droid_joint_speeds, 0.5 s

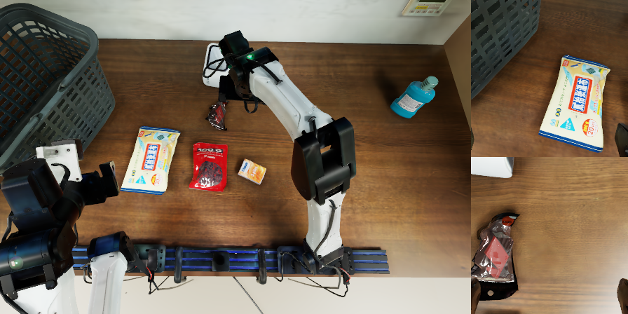R joints 27 118 104 -58 10 30, 437 -55 137, 36 0 -93, -5 -100 -2, 90. L joints 15 29 53 -66 4 3, 167 280 256, 73 14 -67, 19 -98 1, 95. Camera -29 -26 843, 37 -1 -93, 1 -100 1

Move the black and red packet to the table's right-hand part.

[0.19, 0.12, 0.03, 0.06, 0.02, 0.10, 0.06, 0.00, 0.00, 0.00, 0.00, 0.00, 0.00, 0.00]
